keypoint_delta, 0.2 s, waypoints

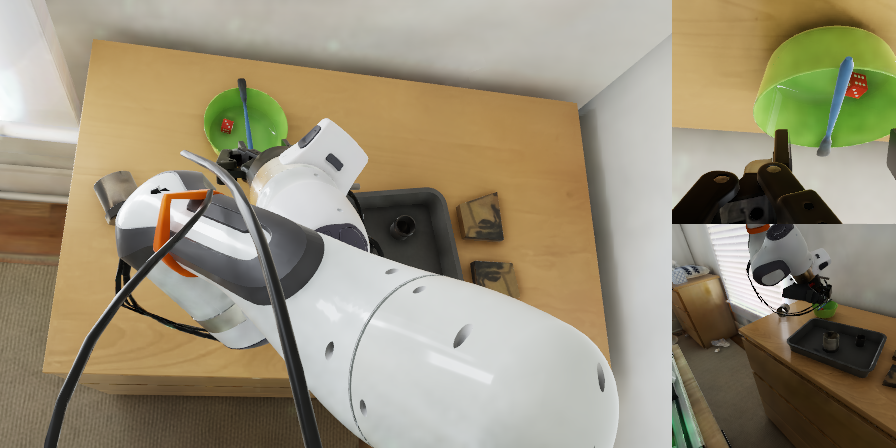R 75 745 346, -10 76 64, -99 0 -15, 53. Camera 850, 22 93 31, 97 -23 0

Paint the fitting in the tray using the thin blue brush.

R497499504493496504502496505
